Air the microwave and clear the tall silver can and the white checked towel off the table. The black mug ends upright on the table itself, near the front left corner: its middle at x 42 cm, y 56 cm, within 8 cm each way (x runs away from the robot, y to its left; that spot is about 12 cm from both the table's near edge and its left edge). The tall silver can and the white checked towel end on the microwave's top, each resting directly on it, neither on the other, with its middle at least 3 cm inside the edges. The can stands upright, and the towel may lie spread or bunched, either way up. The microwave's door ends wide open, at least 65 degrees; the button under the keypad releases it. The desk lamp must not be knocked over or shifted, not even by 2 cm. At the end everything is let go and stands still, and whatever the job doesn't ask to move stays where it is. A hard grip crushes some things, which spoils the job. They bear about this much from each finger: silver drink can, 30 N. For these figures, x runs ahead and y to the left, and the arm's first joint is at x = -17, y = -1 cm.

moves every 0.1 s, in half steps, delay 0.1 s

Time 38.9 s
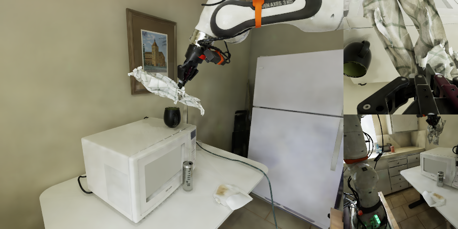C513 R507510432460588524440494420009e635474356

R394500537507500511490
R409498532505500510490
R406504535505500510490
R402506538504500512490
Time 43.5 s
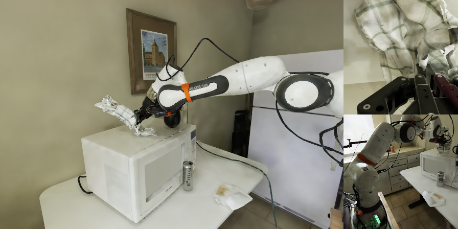C513 R454557457445577531442491419009e594511380

R503504499499500497540
R503504499499500497540
R503498499498500499540
R500484496500500500540
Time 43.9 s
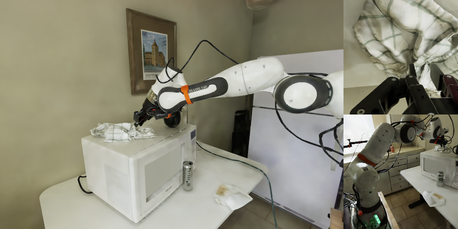C513 R455559458446578531441491420034e594512380

R500480496500500500535
R500482494500500500525
R504488495498500499515
R505494498498500499506
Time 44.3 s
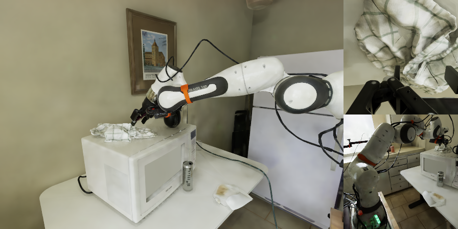C513 R454558457445577532441491419071e594512380

R507498498
R505500498
R504500500
R504502500
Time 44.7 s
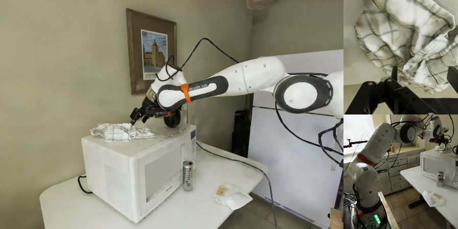C513 R454557457445578531441491419074e594512380

R504502500
hold
hold
hold
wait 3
